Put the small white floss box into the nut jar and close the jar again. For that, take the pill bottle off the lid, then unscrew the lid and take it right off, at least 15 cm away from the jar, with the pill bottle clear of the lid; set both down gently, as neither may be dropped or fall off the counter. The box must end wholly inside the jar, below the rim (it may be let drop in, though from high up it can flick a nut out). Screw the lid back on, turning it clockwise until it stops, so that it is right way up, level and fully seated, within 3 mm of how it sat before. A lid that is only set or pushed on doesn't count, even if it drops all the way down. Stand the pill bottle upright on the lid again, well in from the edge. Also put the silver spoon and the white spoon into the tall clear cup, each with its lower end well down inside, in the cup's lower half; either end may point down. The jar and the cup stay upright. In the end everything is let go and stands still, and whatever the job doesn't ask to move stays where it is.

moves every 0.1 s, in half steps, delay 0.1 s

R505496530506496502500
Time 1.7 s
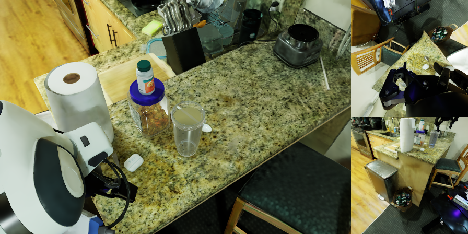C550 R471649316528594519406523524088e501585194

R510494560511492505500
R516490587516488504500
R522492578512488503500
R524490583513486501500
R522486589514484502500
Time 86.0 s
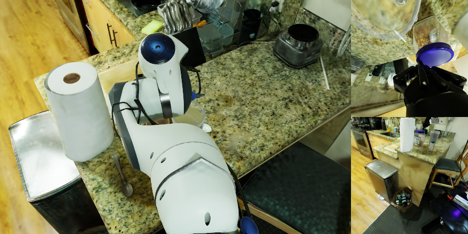C550 R490661418494581559401502487000e511602263

R490476476498498506500
R486466462498498506500
R481460442496498505500
R475470418497498503500
R474480407495498502500
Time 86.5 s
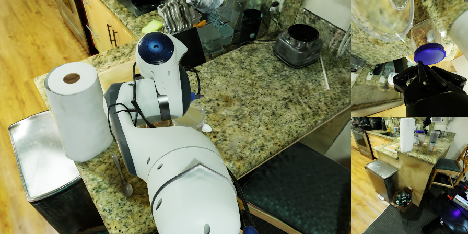C550 R488656413493580560401502487000e510599258

R476490406495498502500
R481494416
R486496429
R489498443498500506500
R491498455500500506500
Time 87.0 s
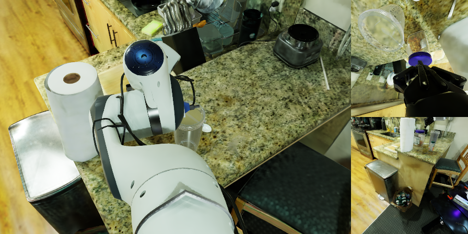C550 R485654398494581558401503485000e508591246

R490498466500500506500
R490496472500500506500
R491496475
R489494478
R489492478
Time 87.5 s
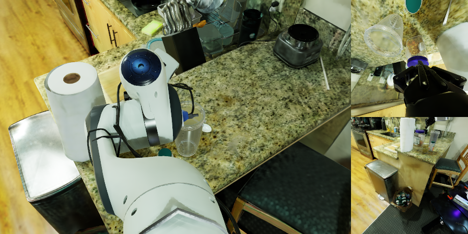C550 R484654393494581558401503486000e507589241

R492492484
R491492490
R493492495
R494494500
R493494501
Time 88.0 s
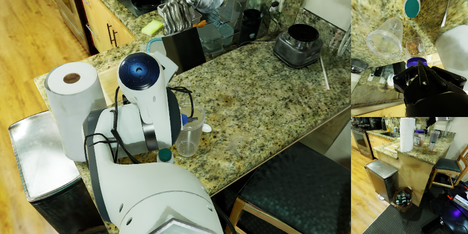C550 R483654391494581558401503486000e507588238

R493494501
R495494502
R496494500
R497496501
hold
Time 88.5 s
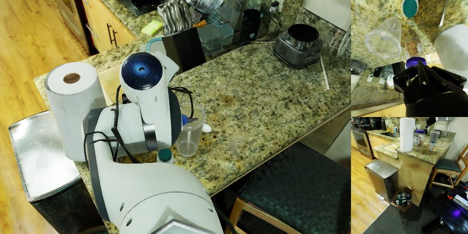C550 R483653391492581558401500486000e507588238

hold
hold
hold
R506510474502500501540
R513520447504500500540
R519526428504502500540
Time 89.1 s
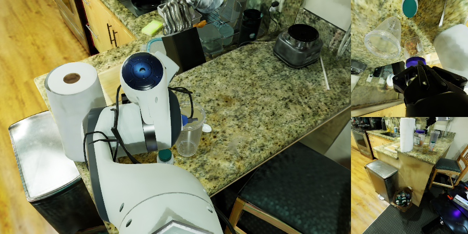C550 R483654390491581558401500485008e507588237

R523532408505502498540
R525532398505502498540
R525530398507502499540
R529536399507502499540
R532544401510504498538
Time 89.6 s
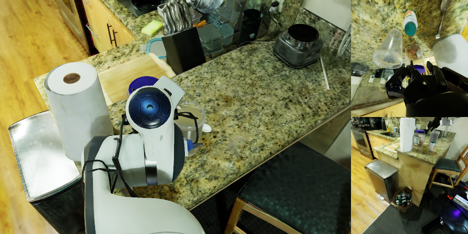C550 R486660376490579561401499485059e504584225

R532544412510504498529
R533550416512504498520
R530552422511504500511
R525550428511504500500
R516536446508502501500
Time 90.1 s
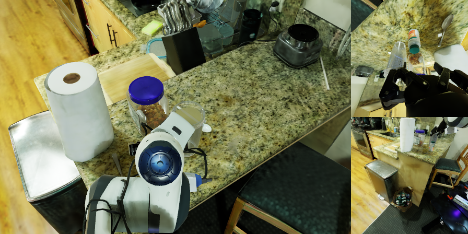C550 R491669364492575566401500488088e503583215

R510528454508500501500
R507522462508500501500
R507520468508500501500
R503518471506500500500
R501514477
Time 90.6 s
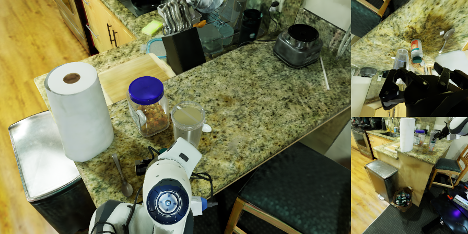C550 R495676356493572569401501490088e504583212

R499510480
R499506482504500502500
R498504484
R496506483
R495504487504498502500
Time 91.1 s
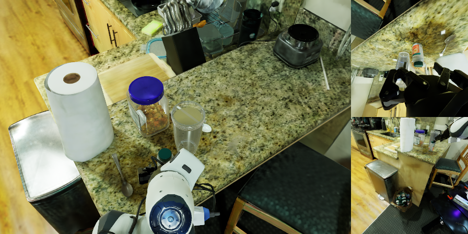C550 R497679353494571571400501491088e505583212

R493500491
R492496494
R490494498
R490492498
R491492501
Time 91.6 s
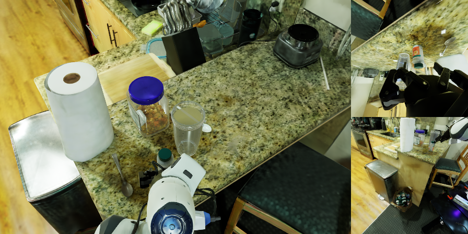C550 R497681352494570571400501491088e506583212

R492492499
R496494500
R498498499
hold
hold
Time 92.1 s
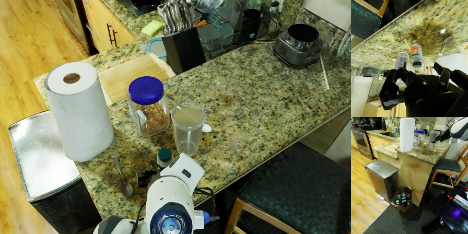C550 R496679352493569572400500490088e506583211

hold
hold
R498522521500500500491
R495542543500500500491
R496548550500500500494
R496562568
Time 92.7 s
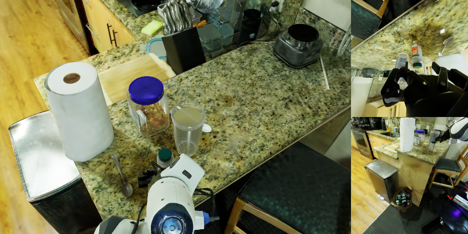C550 R496681352493569572400500490079e507583214

R494568582
R494568588
R492568588
R492552570
R493536553
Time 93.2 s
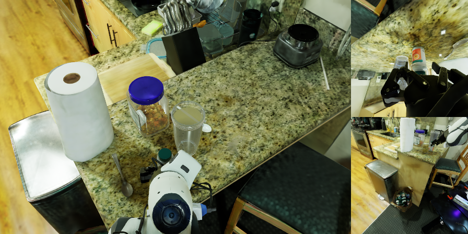C550 R495691361493570571401501489079e507585228

R495520537
R497510527
R498506521
R499506519501502503460
R499508517501502503460
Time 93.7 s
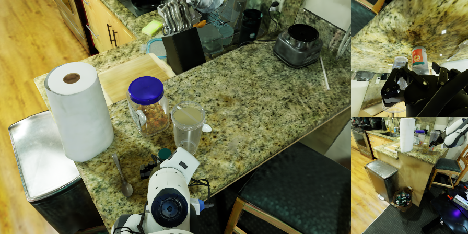C550 R495694365493569572401501489076e506587234

R499508513499502502460
R497506507500500500461
R496502505500500500470
R496500500500500500476
R497500497500500500476
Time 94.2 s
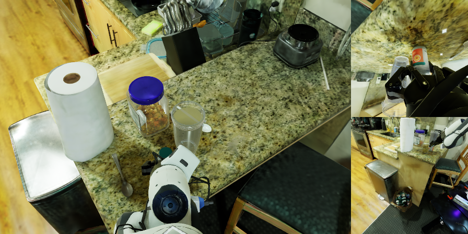C550 R495694367493569572400501490051e505587237

R498500495500500500476
R498500495
R498500495
R500500496
R500500496
R500460496
R500420496
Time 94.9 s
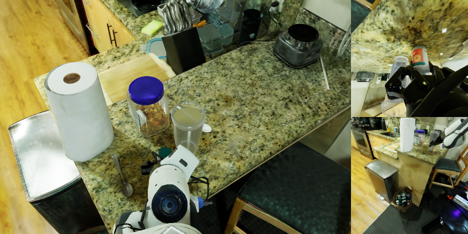C550 R495694367493569572400500491051e505587236

R500422496
R500434494
R502456490
R506478492
R508488492
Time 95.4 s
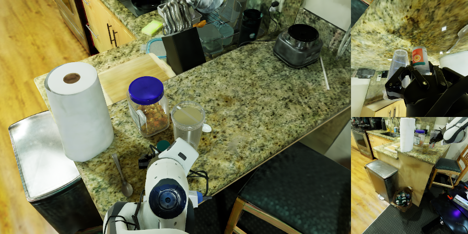C550 R494686368493568573400499491051e506586231

R509490493
R507488494
R504486495
R501490498
R500494500
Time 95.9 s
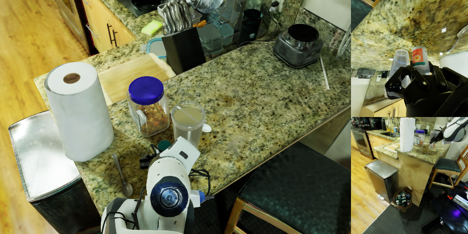C550 R495685367493569572401500490051e506585229

R500500500
R500504500
R499504502
R501504503
R501504503
